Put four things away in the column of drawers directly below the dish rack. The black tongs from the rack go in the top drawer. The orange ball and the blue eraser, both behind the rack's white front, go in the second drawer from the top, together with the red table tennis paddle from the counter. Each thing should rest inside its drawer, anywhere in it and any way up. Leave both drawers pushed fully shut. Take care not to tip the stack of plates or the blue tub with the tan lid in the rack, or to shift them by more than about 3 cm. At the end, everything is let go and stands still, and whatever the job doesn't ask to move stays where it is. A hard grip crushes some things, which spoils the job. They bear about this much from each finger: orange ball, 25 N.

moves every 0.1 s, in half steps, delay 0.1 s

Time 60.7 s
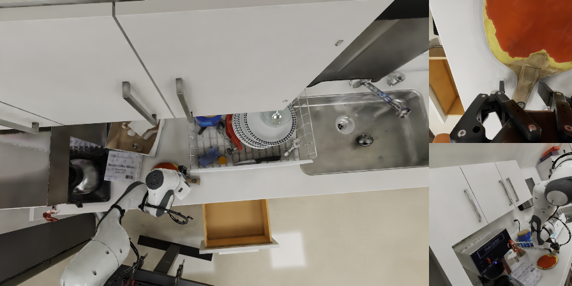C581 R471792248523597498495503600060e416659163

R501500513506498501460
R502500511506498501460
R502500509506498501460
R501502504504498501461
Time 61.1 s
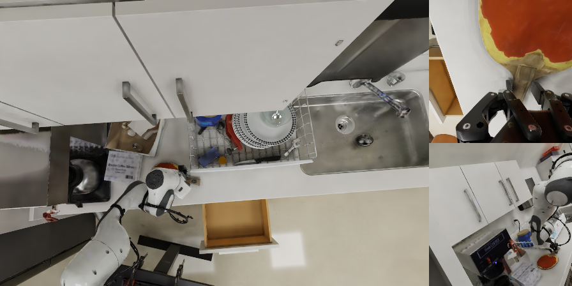C581 R471792250522597499495502600039e416660163

R501502504504498499461
R501502504504498499461
R501502504
R502502502
R502502502
R502502502
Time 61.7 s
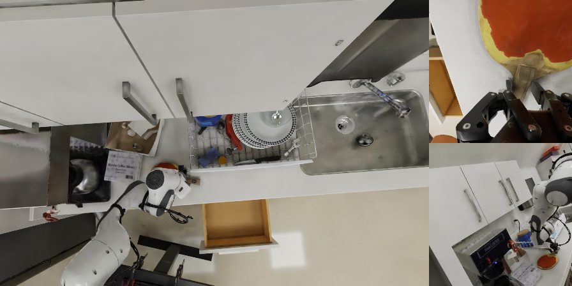C581 R471792250522598499495502600039e417660163

R497480497
R493458492
R487430475
R483404455
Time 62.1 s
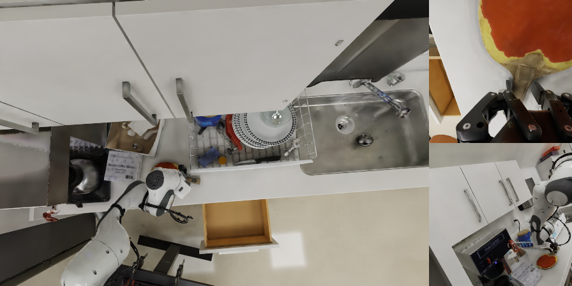C581 R471791251523597501494500600039e416659162

R482398441
R480404430
R483432437
R487456448
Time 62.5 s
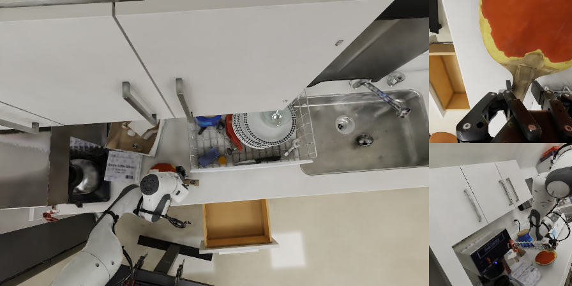C581 R470780248524597503494498600039e414652157

R491472459
R495480468
R496482472
R495482476
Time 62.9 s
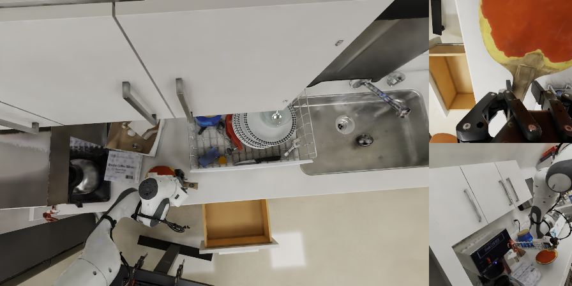C581 R470778245523597503494499600039e414648155

R494482480
R493484484
R496490491
R497496495
